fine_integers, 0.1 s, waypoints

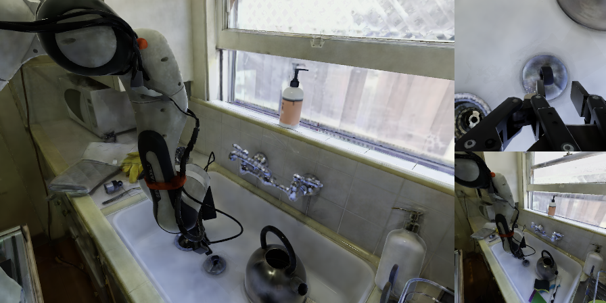R 507 -61 -75, 38 -22 -90, -50 -86 0, 34. Camera 174 -527 575, 59 67 -46, 76 -65 2
50735,-6072,-7536,28532,-7738,6524,3420

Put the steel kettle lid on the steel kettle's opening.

50718,-6078,-7459,28529,-7512,6577,3440
